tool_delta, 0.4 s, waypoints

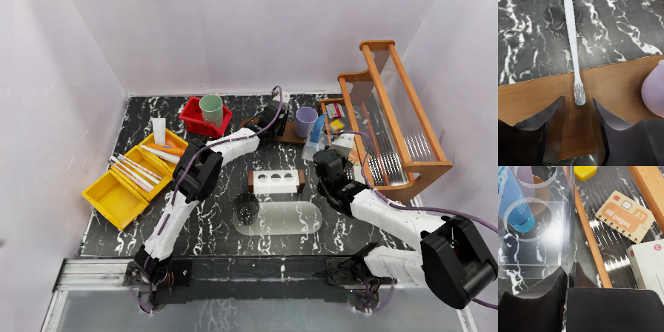R 246 723 452, 29 36 89, 95 -1 -30, 4. L 92 787 658, 29 48 82, 94 0 -33, 25. Camera 849, -2 86 51, 100 2 0

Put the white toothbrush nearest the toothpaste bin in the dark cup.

R500500500500500500496 L497503520501499500499
